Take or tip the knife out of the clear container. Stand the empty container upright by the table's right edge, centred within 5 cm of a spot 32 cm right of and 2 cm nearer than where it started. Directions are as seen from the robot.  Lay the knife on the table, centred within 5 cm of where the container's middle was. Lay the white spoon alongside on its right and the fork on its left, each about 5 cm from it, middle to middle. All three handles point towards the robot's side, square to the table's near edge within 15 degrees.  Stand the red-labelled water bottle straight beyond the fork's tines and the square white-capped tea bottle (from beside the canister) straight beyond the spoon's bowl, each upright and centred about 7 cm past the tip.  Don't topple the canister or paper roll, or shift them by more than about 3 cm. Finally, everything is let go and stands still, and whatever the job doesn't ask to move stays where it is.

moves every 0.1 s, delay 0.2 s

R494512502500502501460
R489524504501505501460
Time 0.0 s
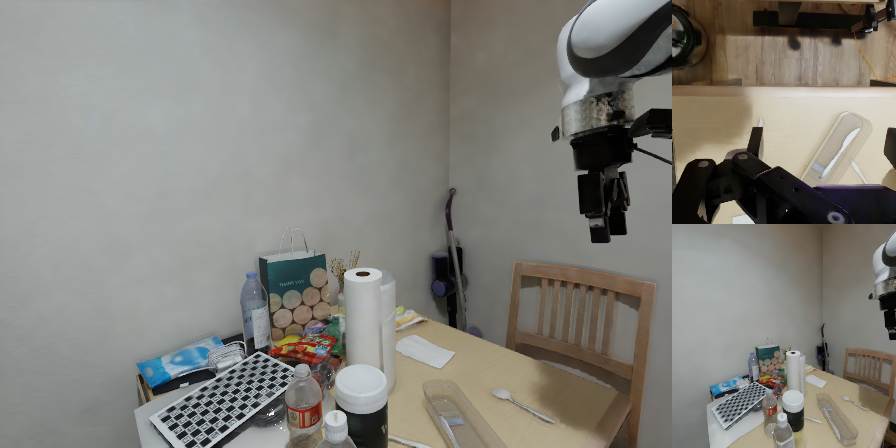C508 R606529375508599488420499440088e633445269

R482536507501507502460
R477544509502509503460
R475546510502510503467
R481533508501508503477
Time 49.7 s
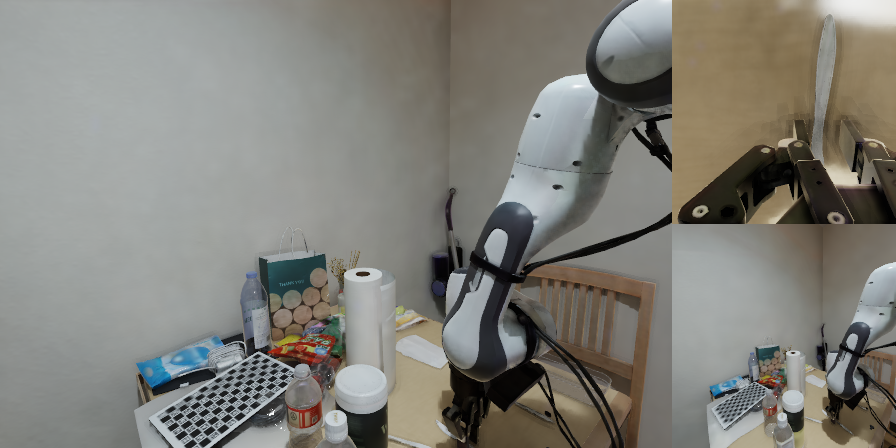C508 R559630393500600501419501441030e587471337

hold
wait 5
R502488501
R504476502
R517462510
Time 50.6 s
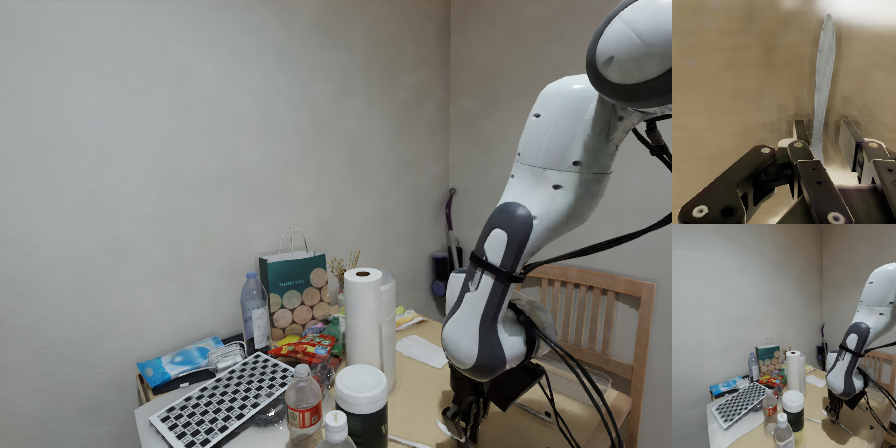C508 R559630393500600501419500442030e588470337

R530450516
R542453520499501499500
R548460520
R548470517
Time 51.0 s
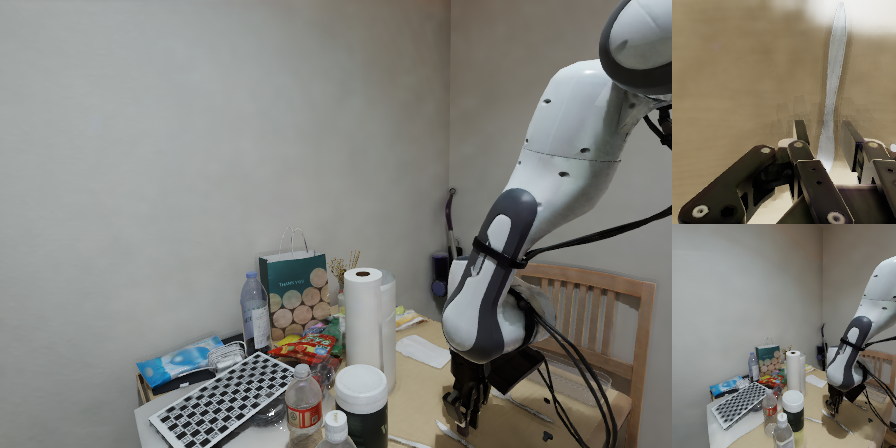C508 R562623397499600502418500442030e591467335

R547480514498501499500
R545486514
R541489514
R540491517499501499500
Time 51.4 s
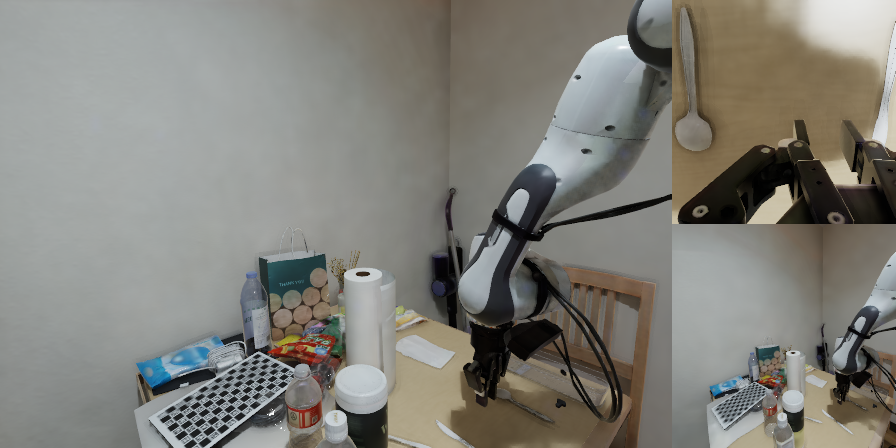C508 R575616405499600502417500444030e598463334

R539492519
R531494515
R528495514
R524497512
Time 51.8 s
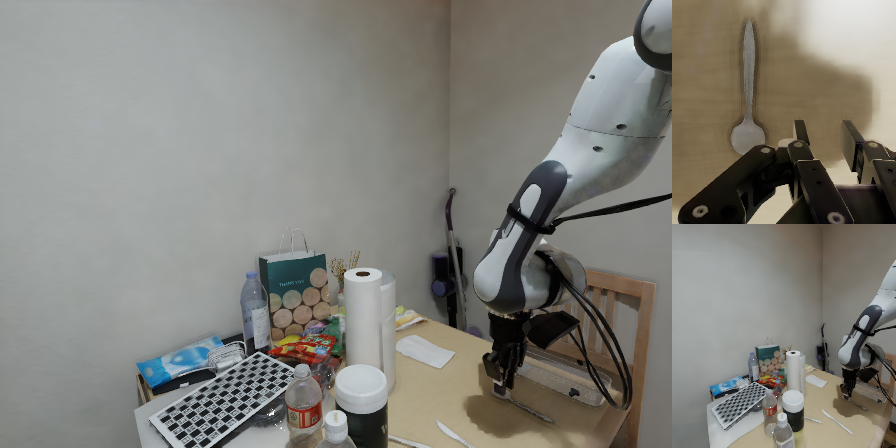C508 R587614411499600503417501445030e603463336

R522499511498500499500
R516500507
R514500506
R512500505
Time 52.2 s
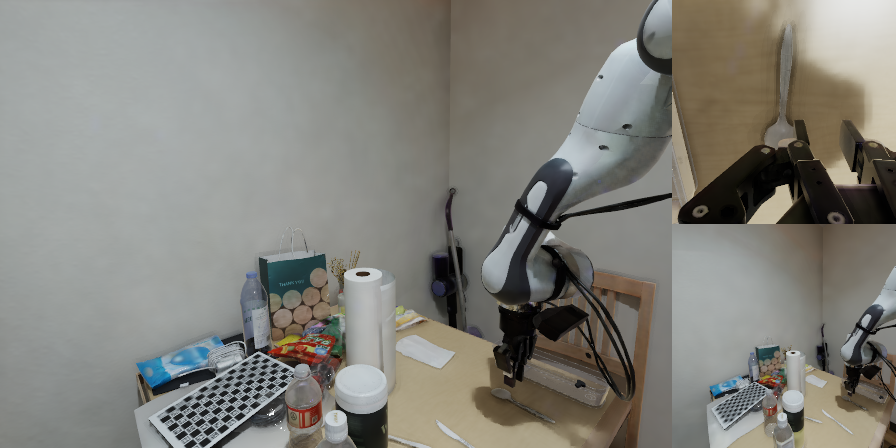C508 R594613415499600503417501445030e606463337

R512500505
R513499505
R512499504498501499500
R512499504
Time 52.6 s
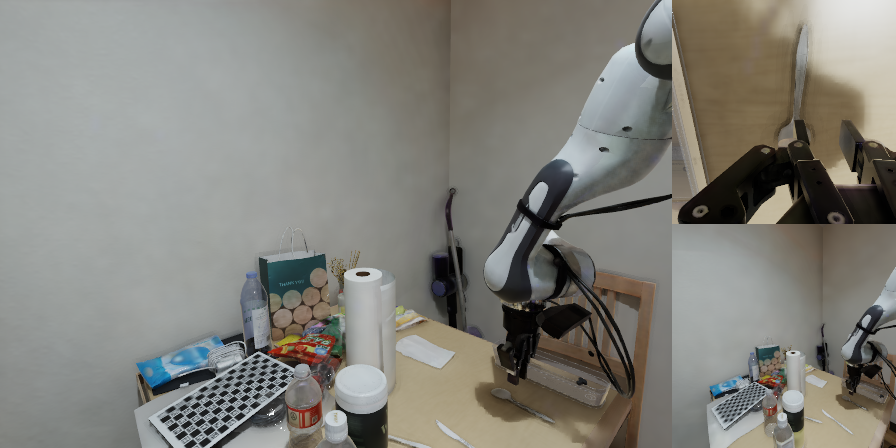C508 R597614417499600503417501445030e607464338

R511499504
R510500503
R508500502
R506500500
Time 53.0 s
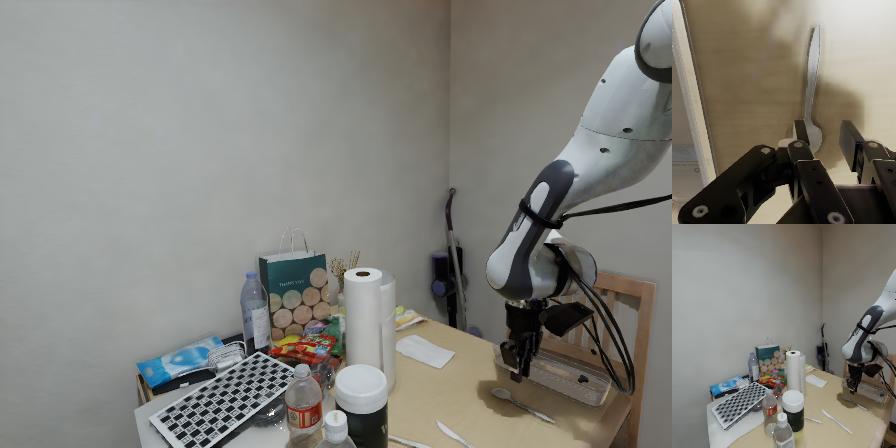C508 R600614419499600503416501446030e608464339

R505499499
R504499499
R504498499
R504498499
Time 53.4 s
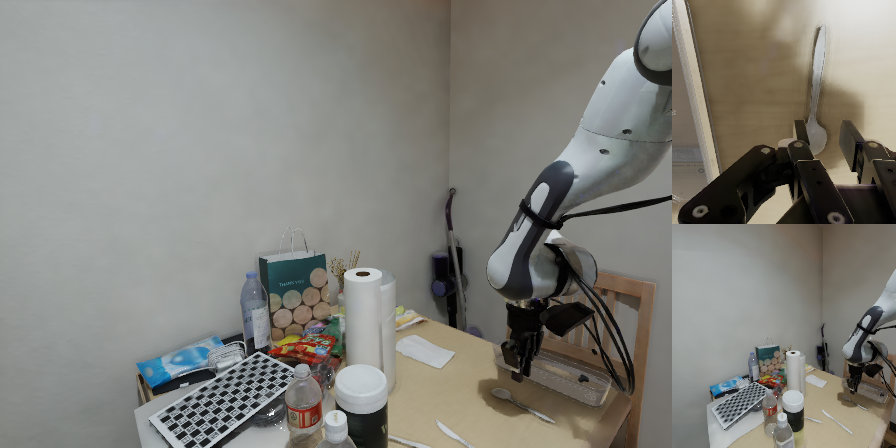C508 R600614419499600502416501446030e608465339

R502499499
hold
hold
hold
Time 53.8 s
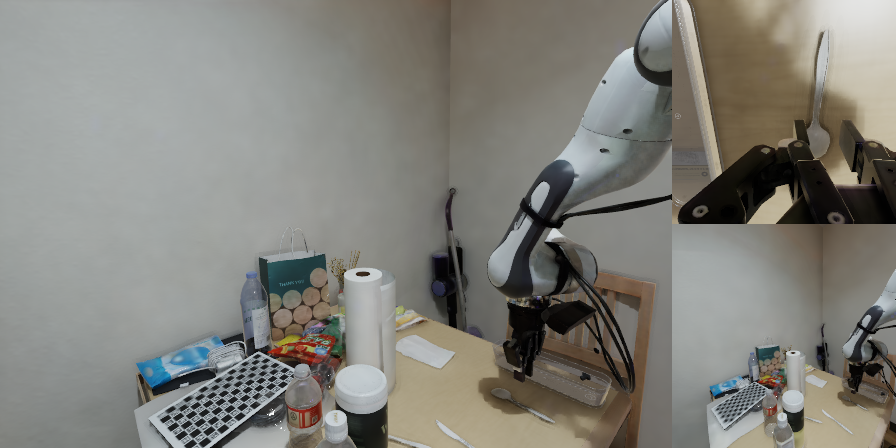C508 R601614419500600501416500446030e608465339

hold
hold
hold
hold
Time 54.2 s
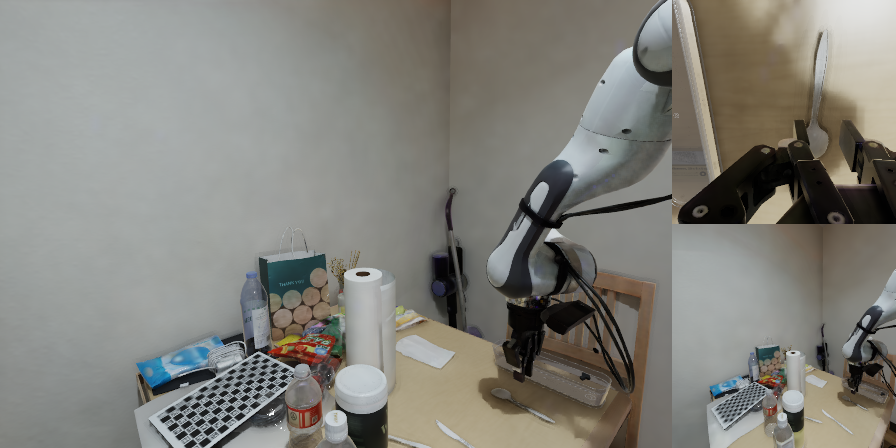C508 R601614419500600501416500445030e608465339

hold
R501510496500502500500
R501521493500504500500
R501521493500504500500
R501526494501504500500
R500526497502504500500
R499525498503504500500
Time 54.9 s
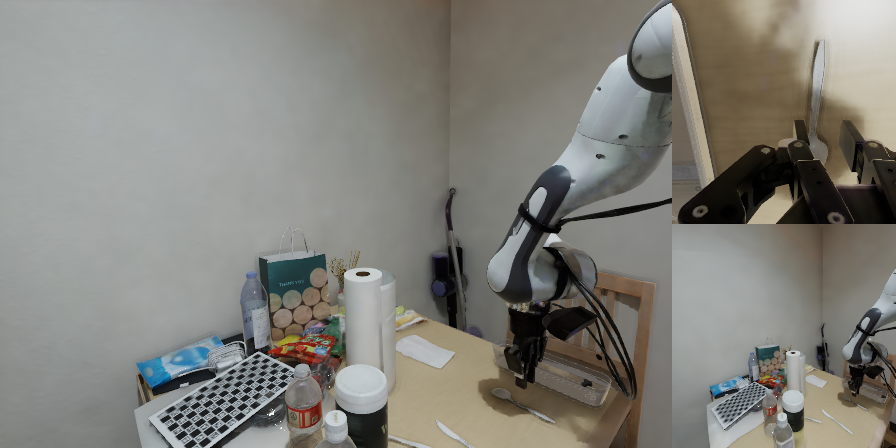C508 R602617417500600499415499447030e608466341

R498519500503503500500
R497516501503503500500
R496514502503503500500
R496513504503503501500
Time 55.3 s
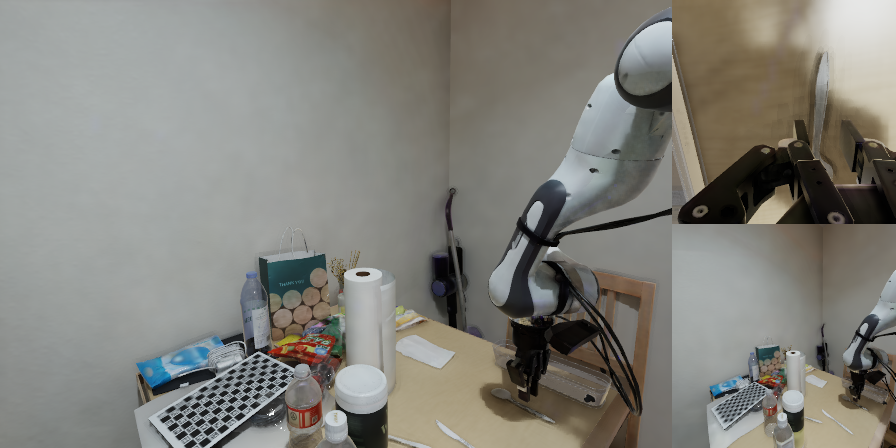C508 R602624415500600498415499448030e607469343

R496513504503503501500
R495510505503503501500
R495511505503502501500
R495511506503502501500
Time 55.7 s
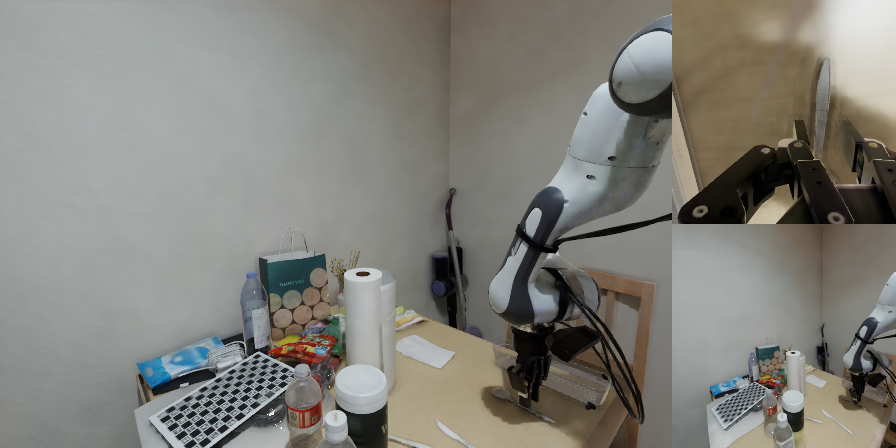C508 R603626414501600498414500449030e606471345

R495511506503502501500
R495510506503502501500
R494508506503502501500
R494506506503502501500
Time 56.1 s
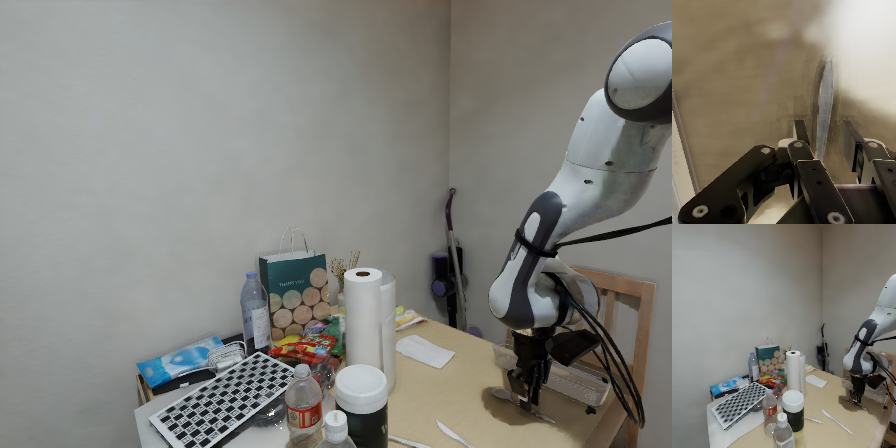C508 R603628414501600498414500449030e606472346

R494504506503502501500
R494504505503502501500
R494504505503502501500
R496504504502502501500
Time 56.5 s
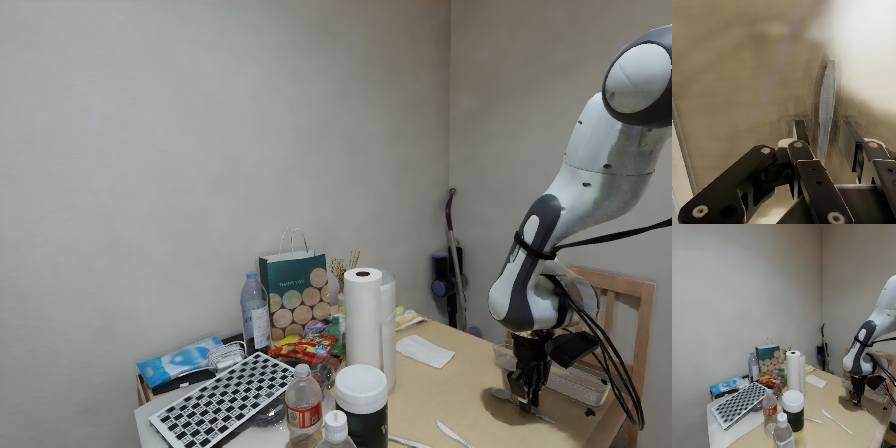C508 R603629415501600498414500449030e606473346

R498503502
hold
hold
hold
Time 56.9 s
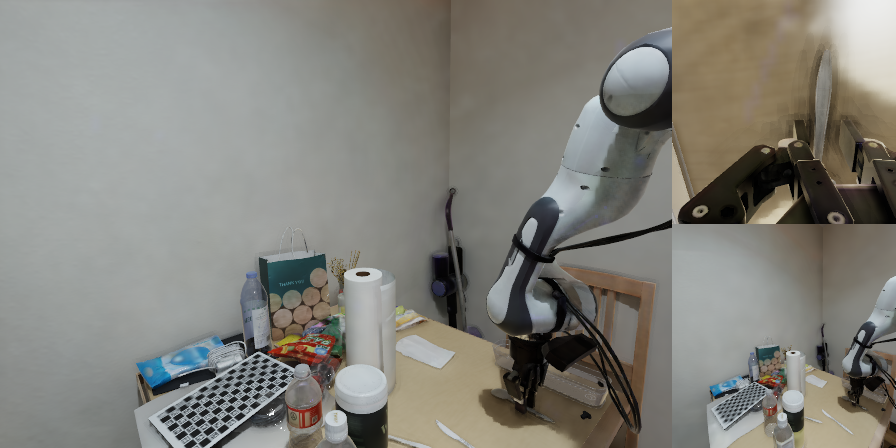C508 R601630416500600500413501450030e606474347

hold
hold
hold
hold
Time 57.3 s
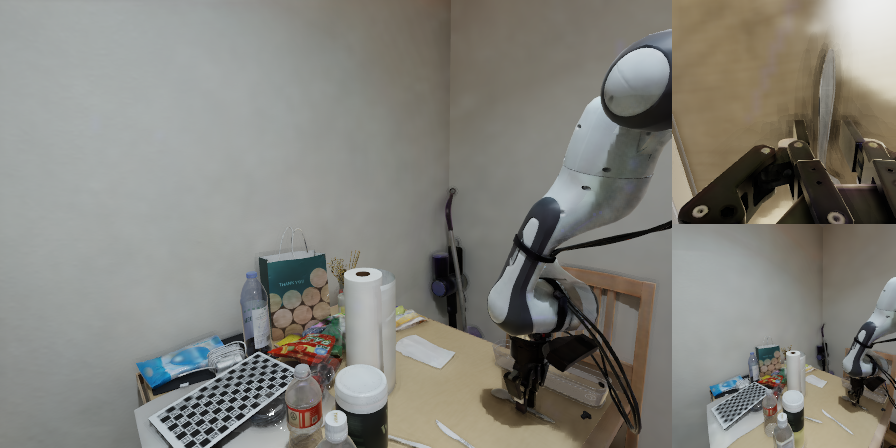C508 R601630416500600501413500451030e606474347

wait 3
R500499499500500500470
R500499499500500500470
R500499499500500500472
R500499499500500500483
R500499499500500500491
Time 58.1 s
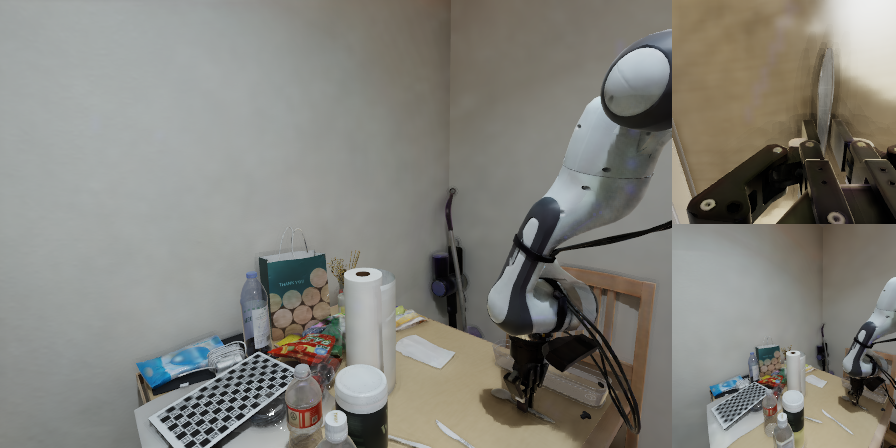C508 R601630416500600501413500451013e606474347

R500499499500500500491
R500499499500500500491
hold
R500492499
R500485499
R501476499
R501469498
R502474494
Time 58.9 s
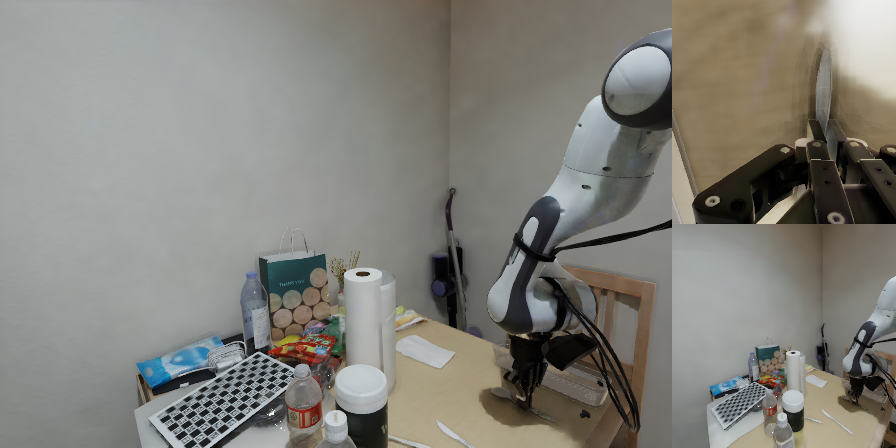C508 R601629417500600501413500451009e607473347

R503481492
R504489490
R504494490
R505496491
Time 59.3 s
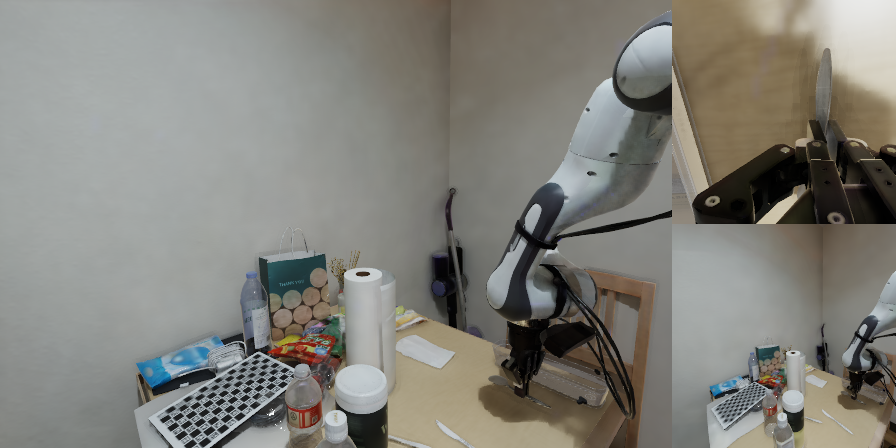C508 R600623418499600503413500450009e607470344

R504496492
R504496494
R502496496
R501497498
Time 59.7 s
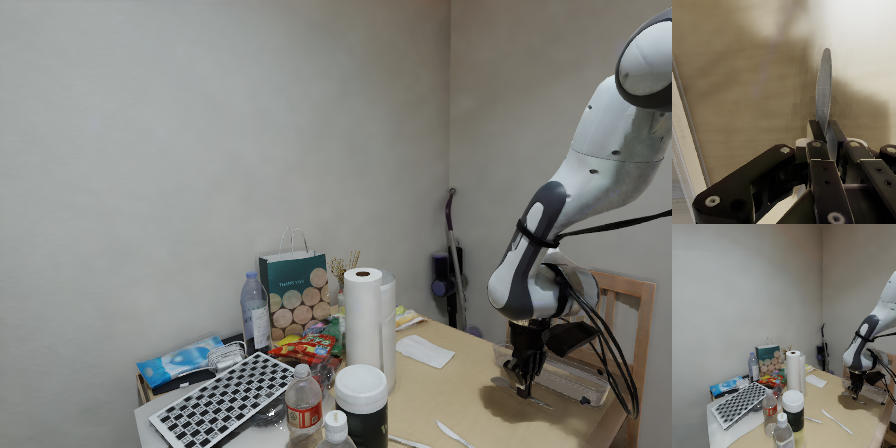C508 R601623417499600501413500450009e607469343

R500498499
hold
hold
hold
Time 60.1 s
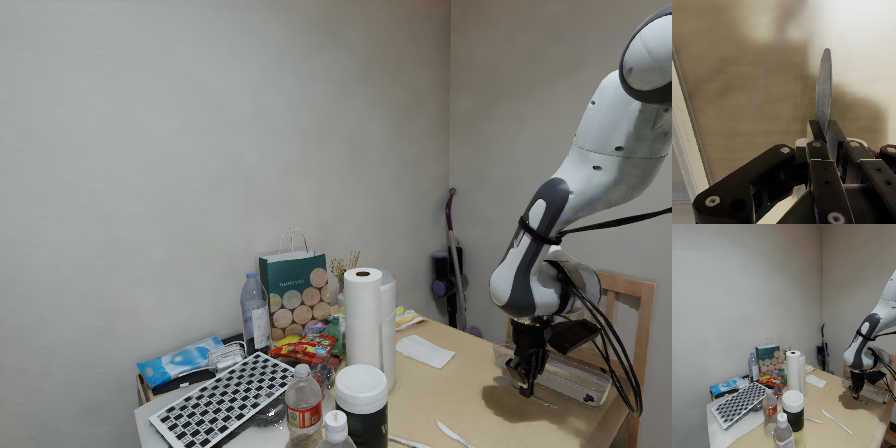C508 R602622416500600501413500451009e607468343

hold
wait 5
R488501495500498500491
R477501489500497500491
R465501482500495500491
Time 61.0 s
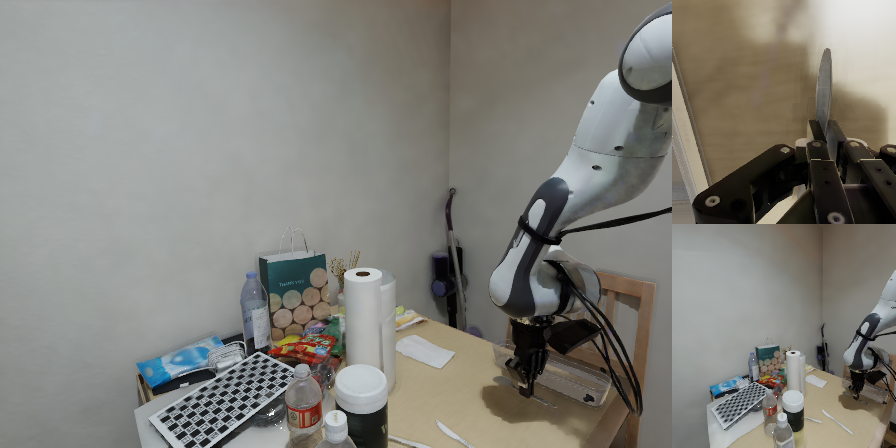C508 R601622416500600501413500450009e607468342

R458499478501494500491
R459497479501494500491
R458496479502494501491
R459496480502494501491
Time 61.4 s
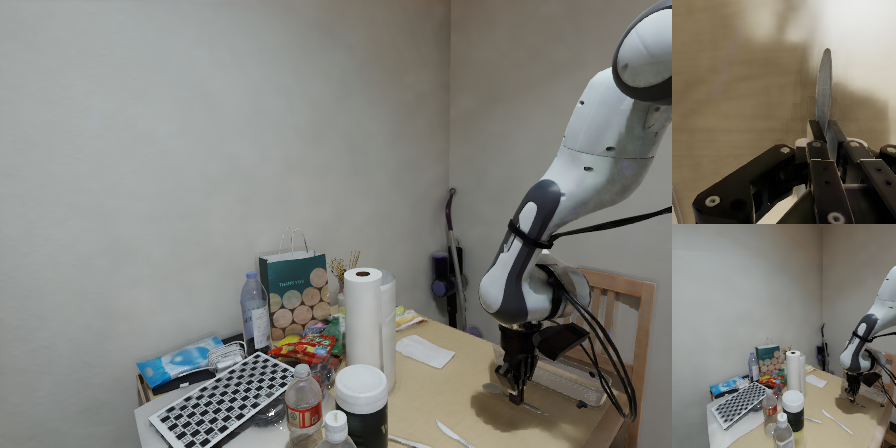C508 R592623411501600499416500446009e603468341

R468497484503496501491
R471500486503496501491
R474503488503497501491
R477504489503497501491
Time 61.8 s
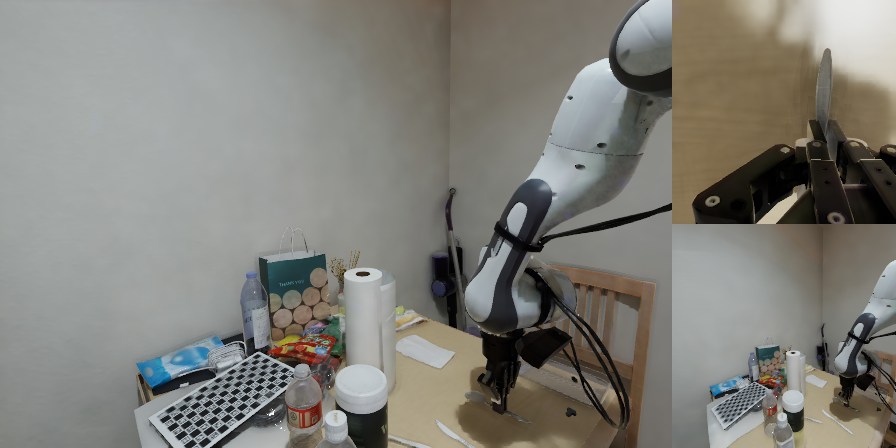C508 R580623405501600498419500441009e598467338

R480507492502497502491
R484509495502498502491
R488511498502499502491
R490512500503499501491
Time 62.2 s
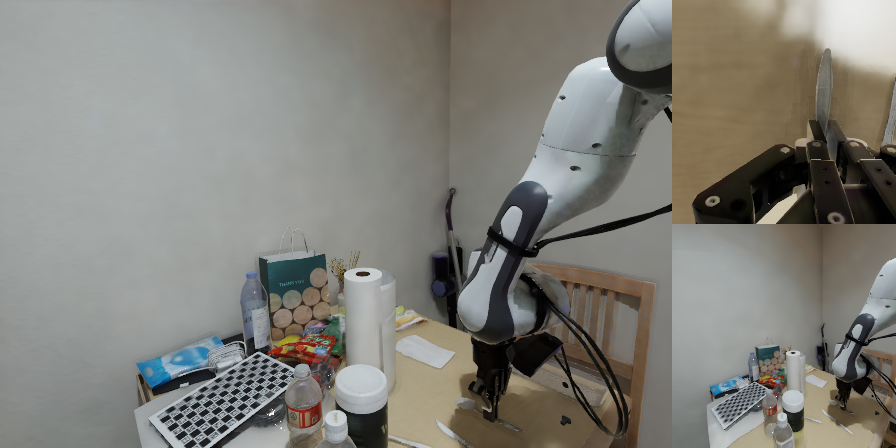C508 R574623401501600499421500439009e595467337

R492514501
R493516502
R494515503
R496515504
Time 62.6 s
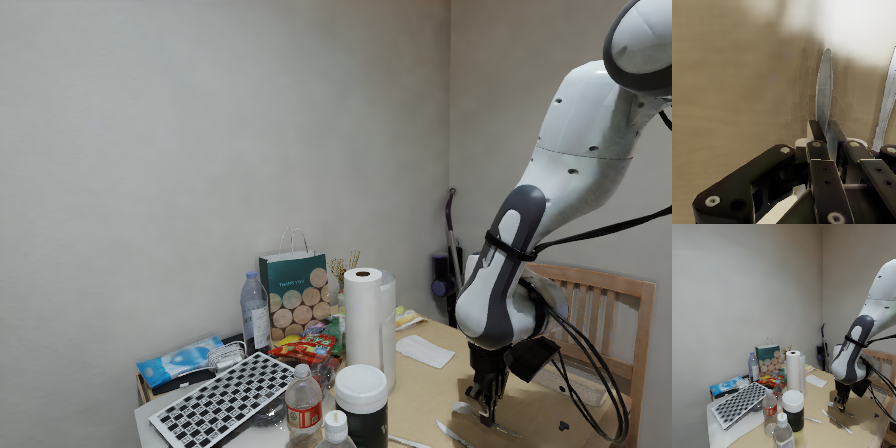C508 R572625400501600499422500438009e594468337

R496514505
R495511506
R495509506
R494507507
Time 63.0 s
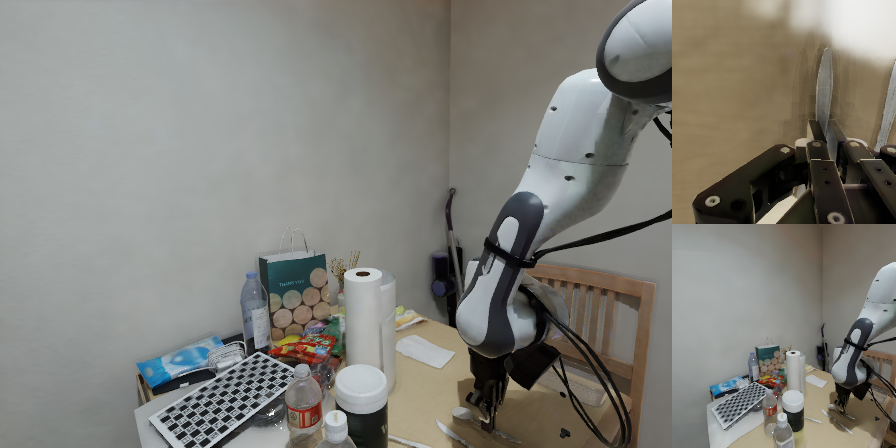C508 R572628399502600499422501438009e593469338

R494506507
R494506507502500502521
R494506507502500502521
R495506506501500502520
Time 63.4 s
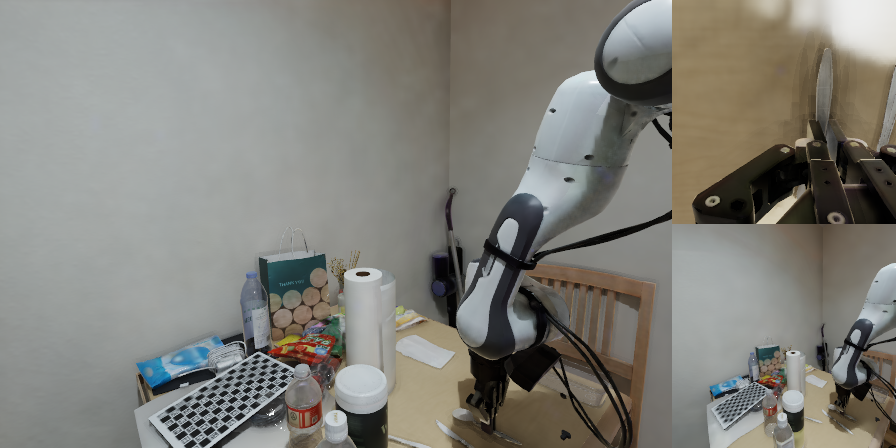C508 R572628399502600499422501438009e593469339

R496505505501500501511
R498504504
R500502502
hold
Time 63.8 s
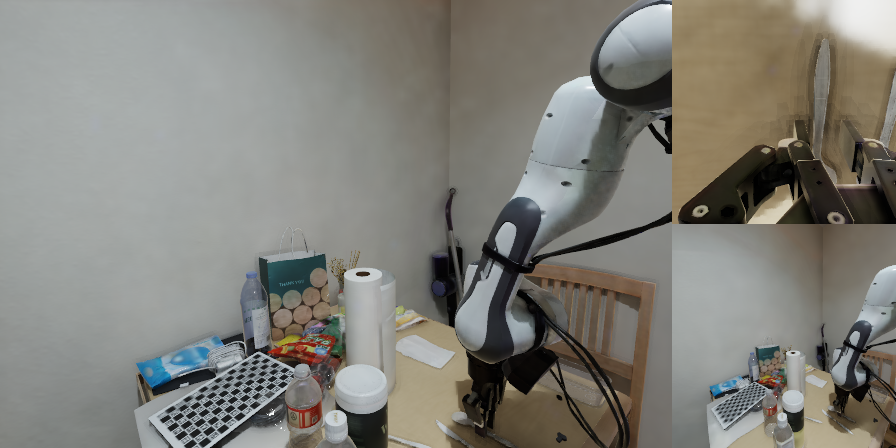C508 R571629400501600501422501438030e593471340

hold
hold
hold
hold
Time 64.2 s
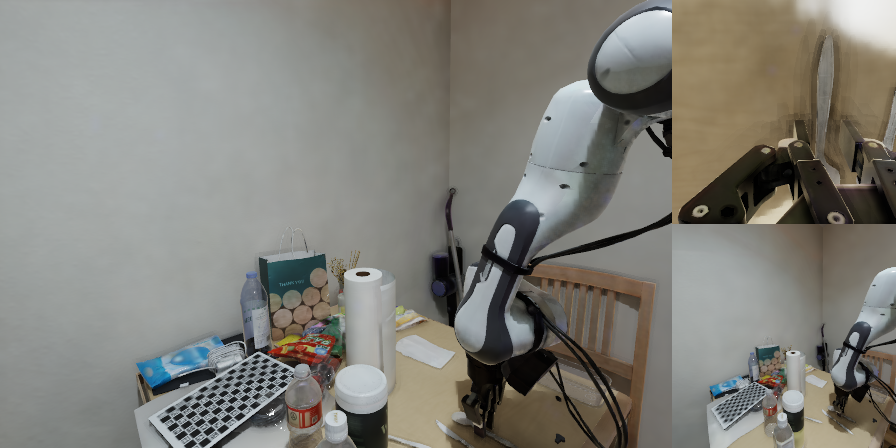C508 R571630401500600501422501438030e593471340

hold
hold
hold
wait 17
R498488500
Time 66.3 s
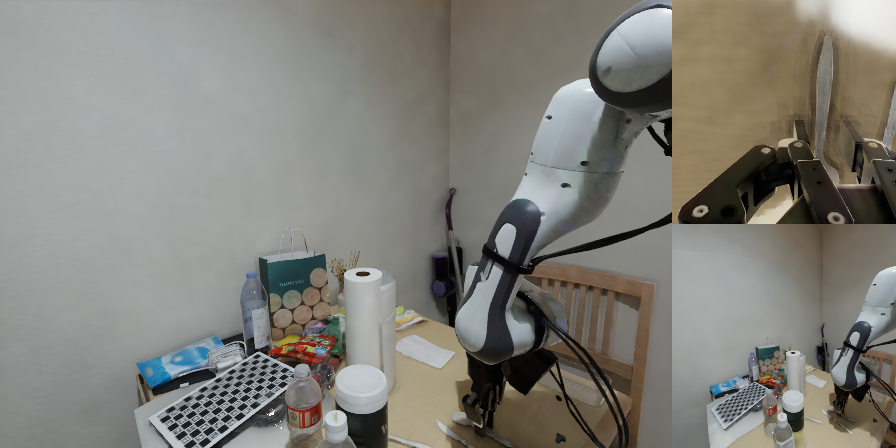C508 R571630400500600501422501438030e593471340

R495477500500499500500
R482464499500494500500
R470455497499489500500
R460461495498486500500
R455470494498484499500
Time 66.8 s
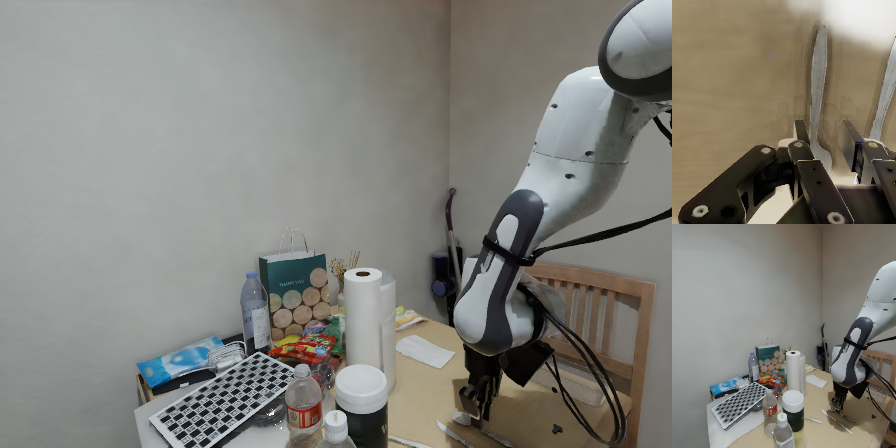C508 R568624401500600502424501435030e593468337

R456481495498483499500
R456491498498482499500
R454498501498481499500
R461501503498483499500
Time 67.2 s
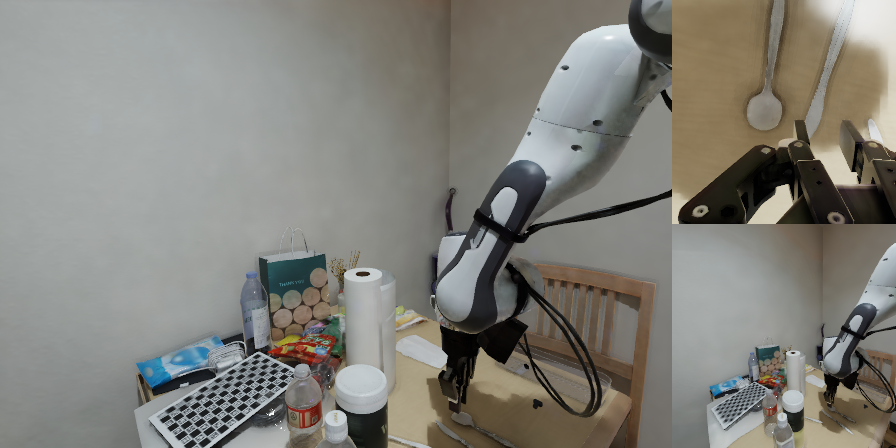C508 R555614399499600502434501425030e592463331

R459504505498483499500
R459508505498483499500
R467510506498486499500
R469511506498488500500
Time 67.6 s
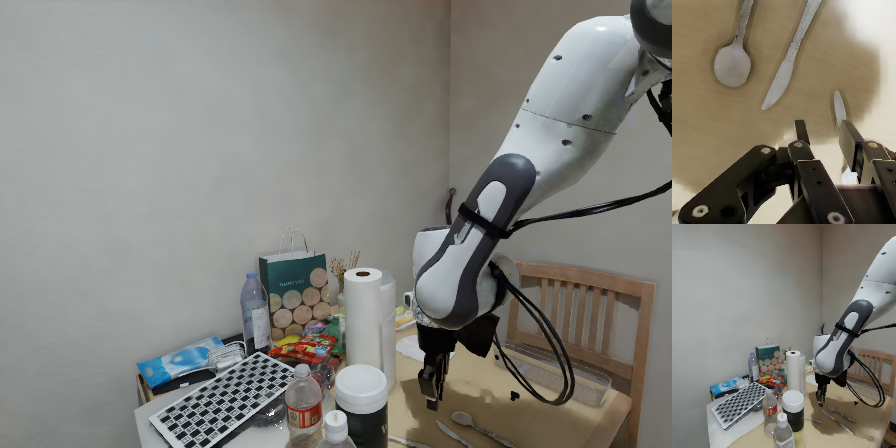C508 R543611398499600502447502415030e590463329

R472511507498489499500
R474511507498489499500
R480510507498491499500
R482510506498492499500
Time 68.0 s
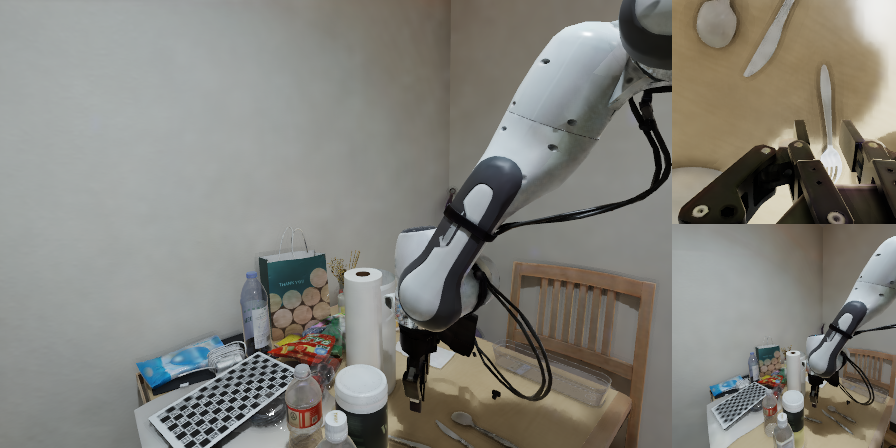C508 R535611398499600503456502410030e587465330

R484510506498493499500
R484509505498493499500
R484509505498493500500
R486509505498494500500
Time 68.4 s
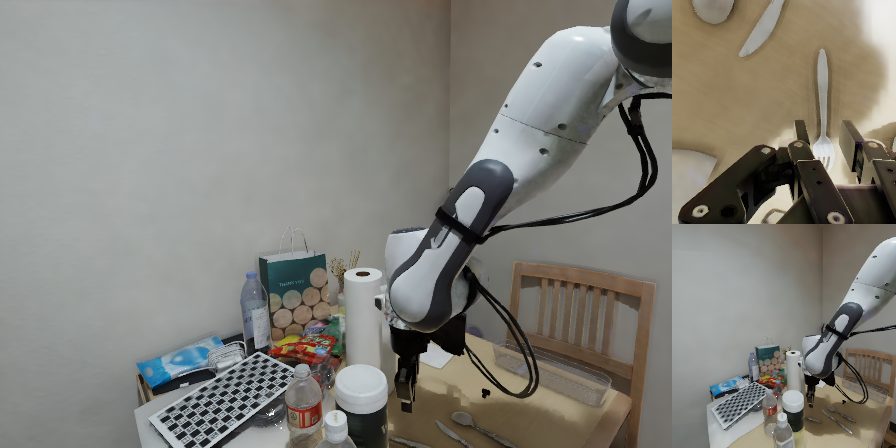C508 R531612398499600503461502408030e585467331

R487509505498495499500
R487509505498494499500
R487509504498495499500
R489509504498495499500
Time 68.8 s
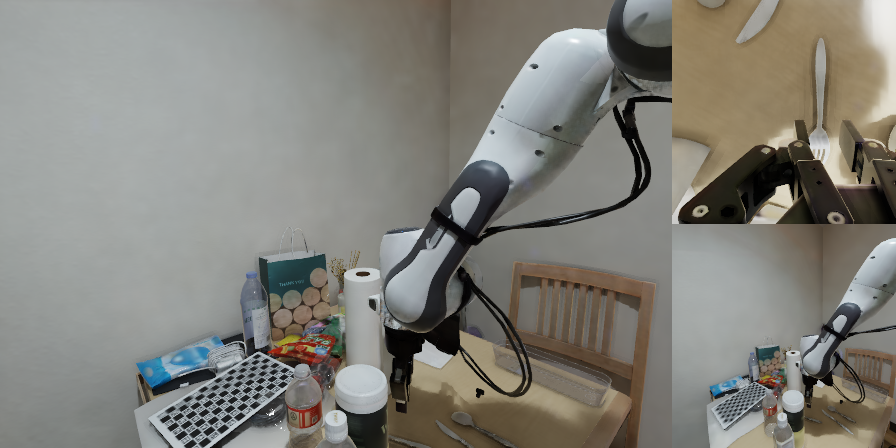C508 R528611398499600503464502407030e585467331

R491509504498496499500
R493509505498497499500
R494509505498497500500
R495509505498497500500
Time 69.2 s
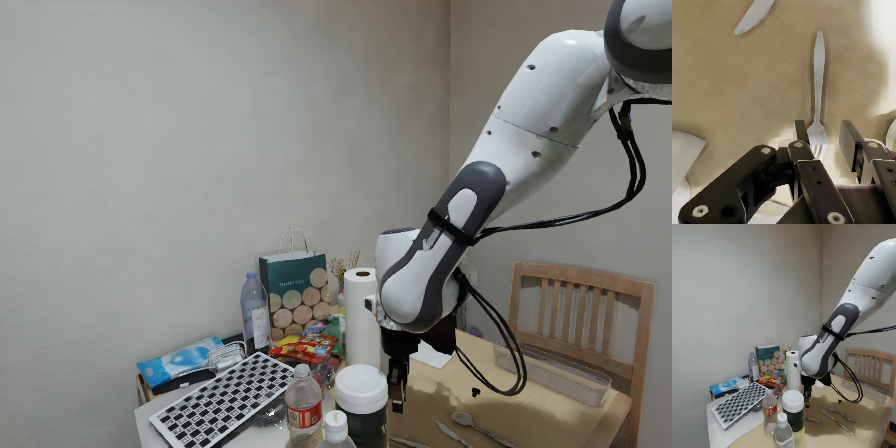C508 R527612398499600503466502406030e584468331

R495509504498497500500
R495508504
R496506503
R497503502
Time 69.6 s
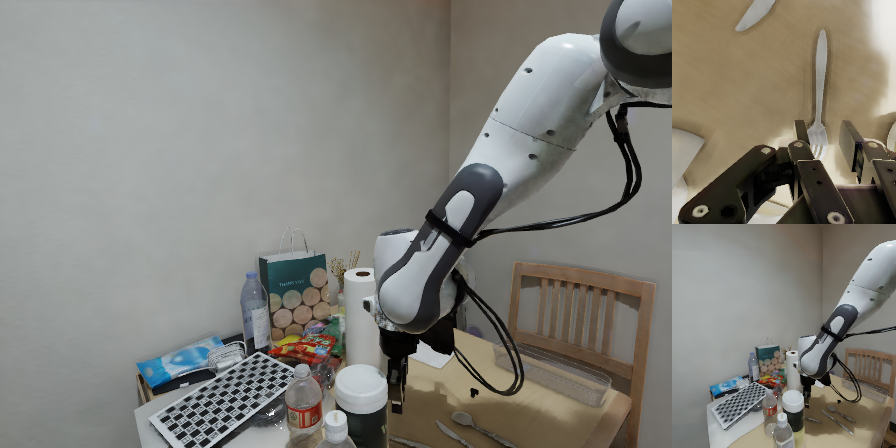C508 R526613399500600502468502405030e583469332

hold
hold
R500498498
R501498498
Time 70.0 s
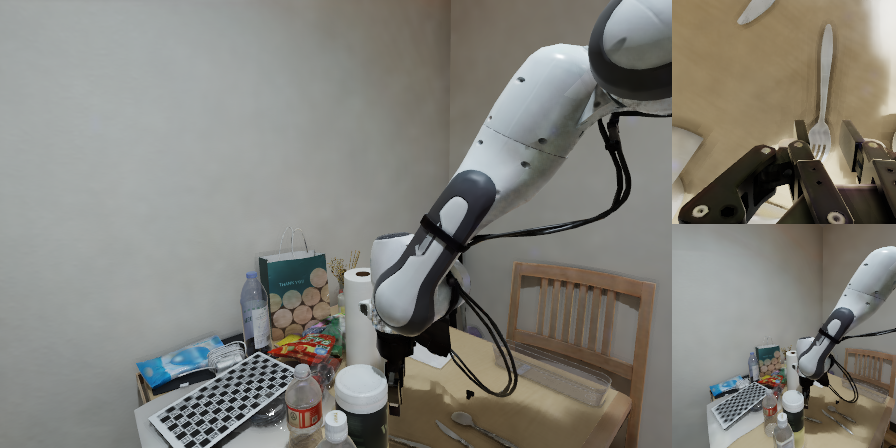C508 R525614400500600501469501405030e582471334

R501498498
R501498498
R501498498
R501498498
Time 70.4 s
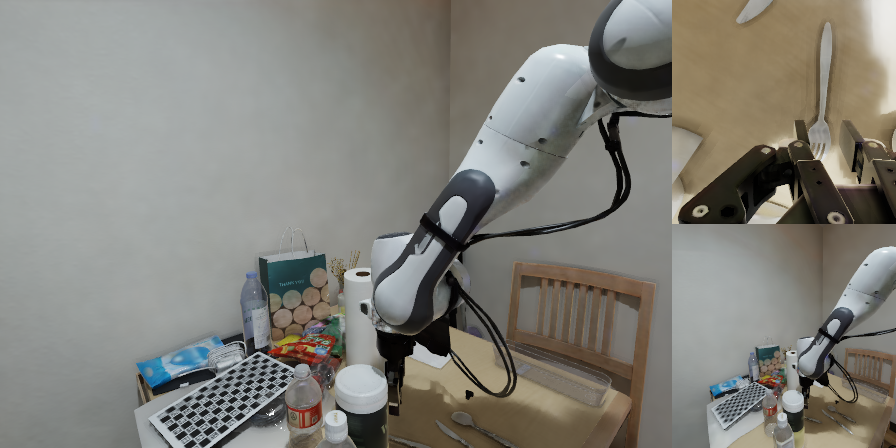C508 R525614400499600501468501405030e583471334

R501498498
R502498498
R504509495
R506519491
R505519492
R503525494
R501527498
R500528499
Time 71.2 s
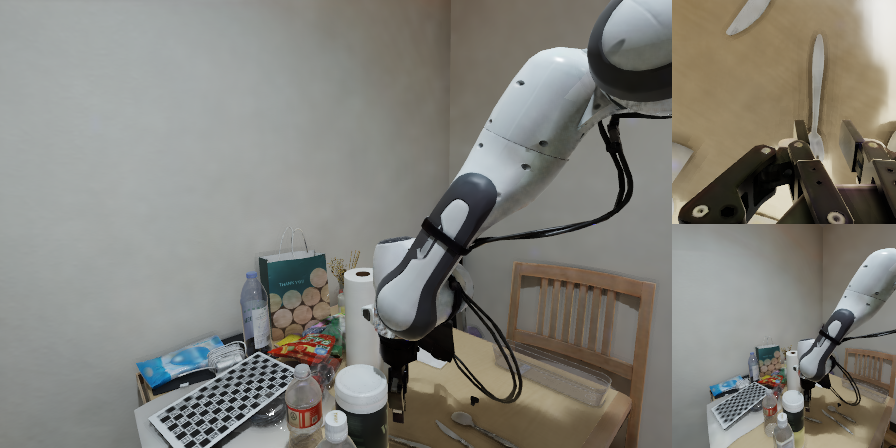C508 R527617397500600499468499405030e582471334

R499523501
R498521502
R498519503
R497517504
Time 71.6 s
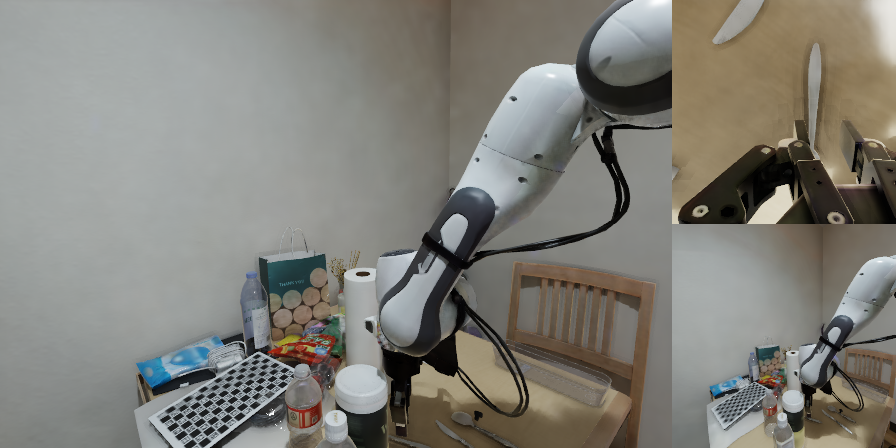C508 R528623395500600498468498405030e581474336

R497517505
R497514505
R497514506
R496515507
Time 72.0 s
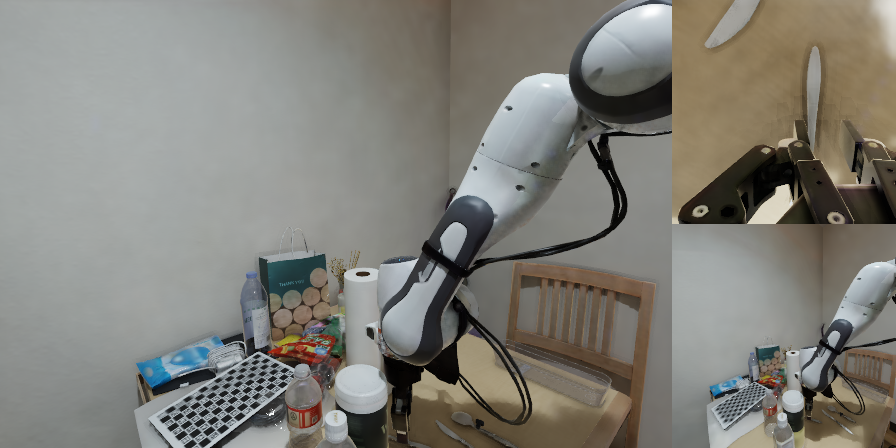C508 R528626394500600498468498405030e581475337

R496515507503500501500
R496514508503500501500
R496512508503500501500
R495510509503500501500
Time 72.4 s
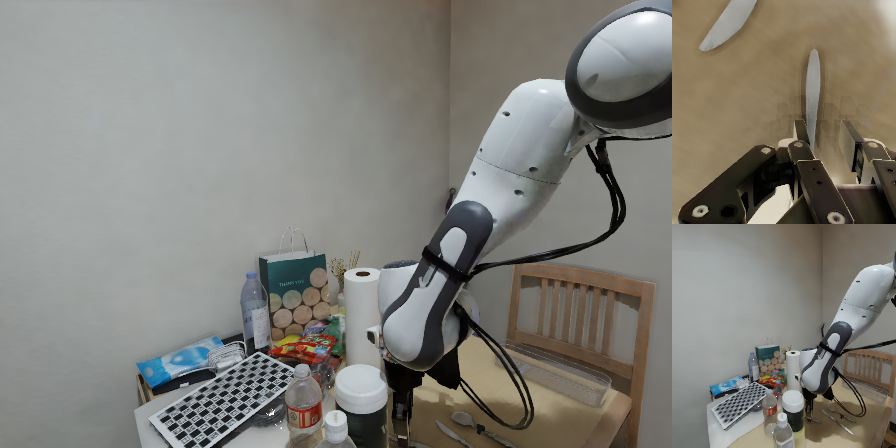C508 R528627394500600498468498405030e580476337

R495509509503500501500
R495508509503500501500
R495508509503500501500
R497508508
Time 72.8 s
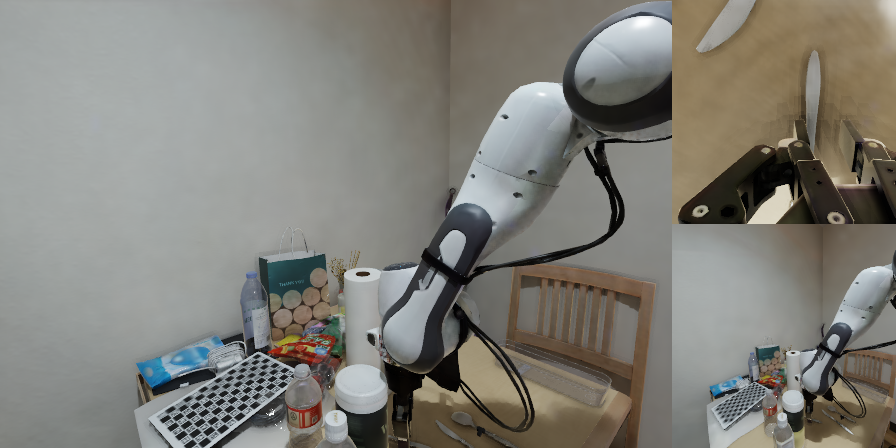C508 R528628394500600498468498405030e580477338

R498506506
R500504504
hold
hold
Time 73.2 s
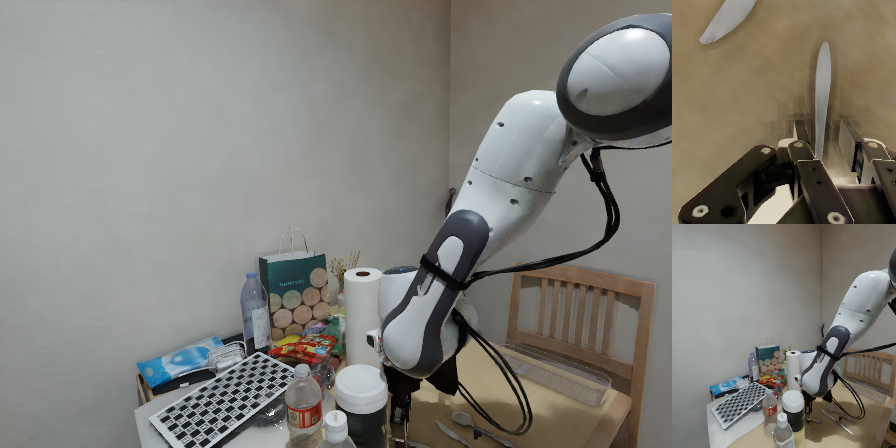C508 R527631396499600500468499405030e579479339

R500498500
R501498499
R501498499
R501498499
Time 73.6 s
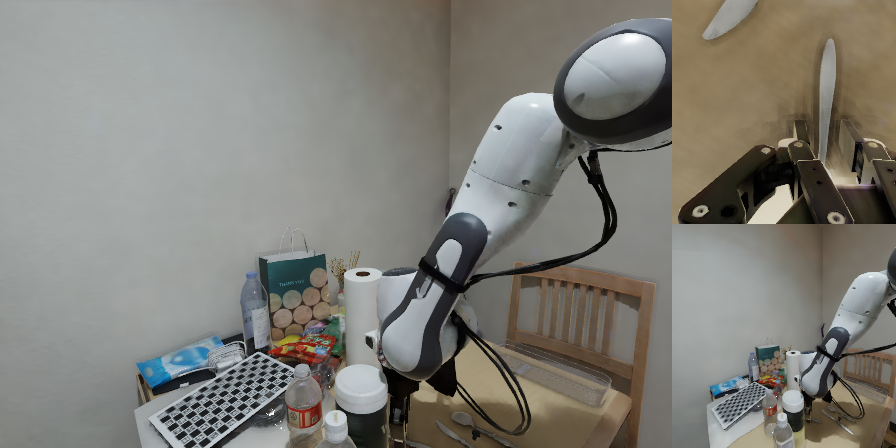C508 R527631396499600500469500405030e578480339

R501498499
R501498499
R501498498
R501498498
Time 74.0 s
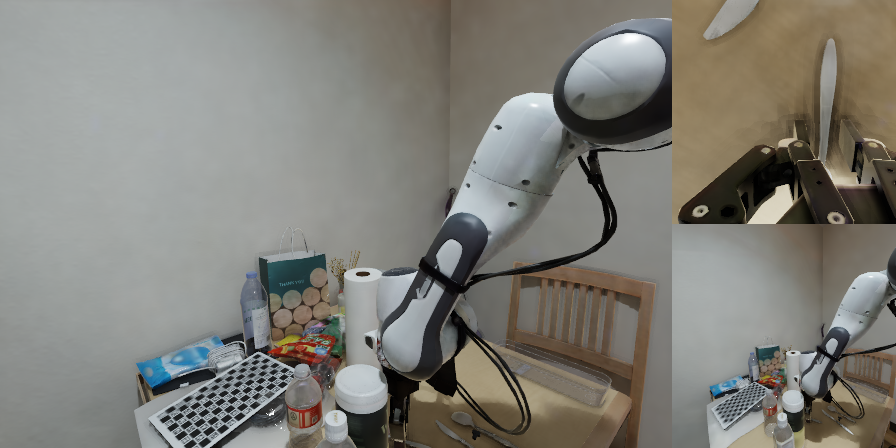C508 R527631396499600501469500405030e578480339

R501498498500501499470
R501498498500500499470
R501498498500500500473
R501498499500500500483
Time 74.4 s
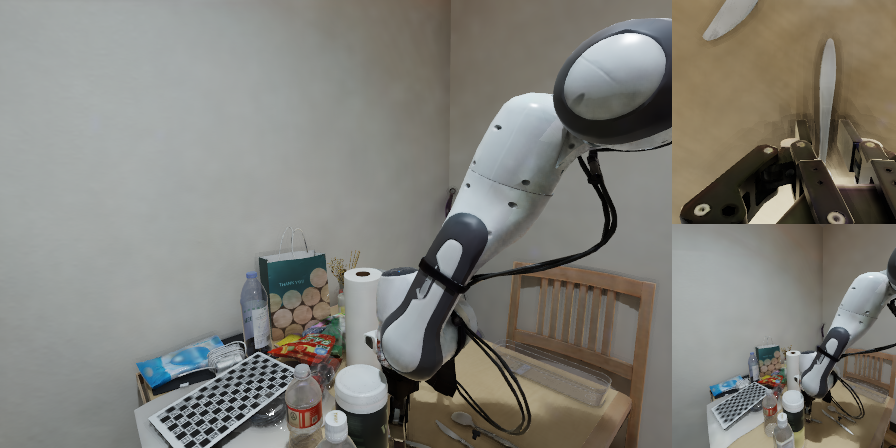C508 R527631396499600501468500405022e578480339

R502498499500500500493
R502498499500500500493
R502498498500500500493
R502499498
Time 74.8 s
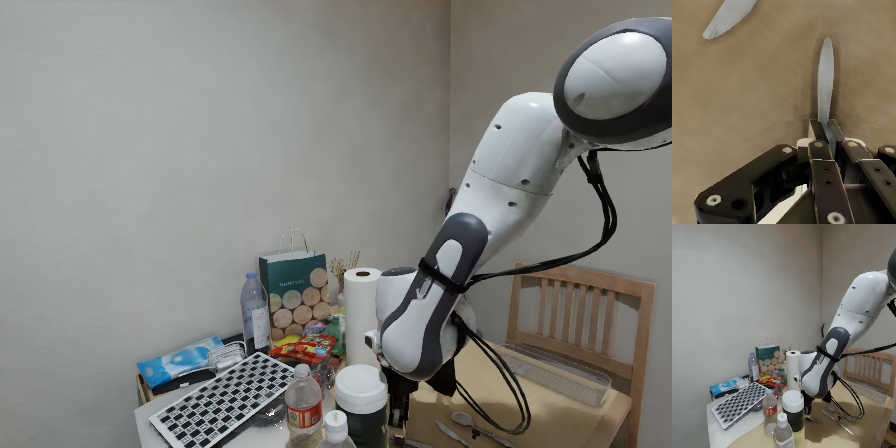C508 R527631396499600501468501405007e578479338

R502493498
R501486499
R501478499
R501472499
